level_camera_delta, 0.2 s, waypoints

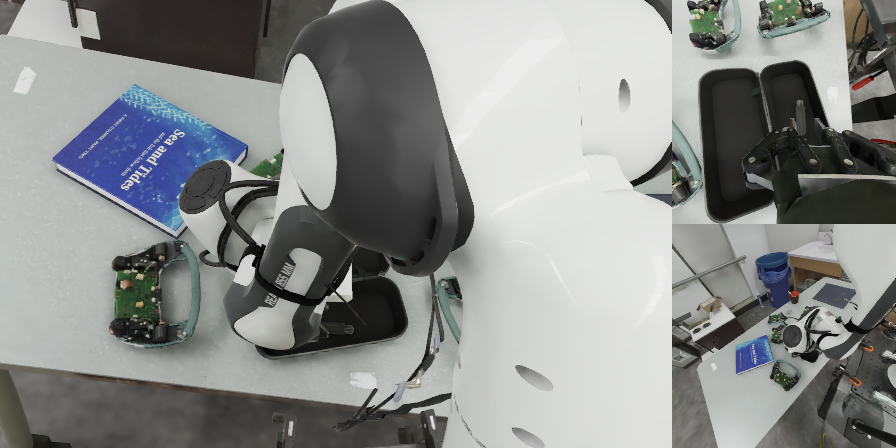R 133 847 398, 50 87 -1, 1 -1 -100, 33. Camera 888, 15 82 55, 98 -18 0

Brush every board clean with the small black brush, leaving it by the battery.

R500506501500500500501
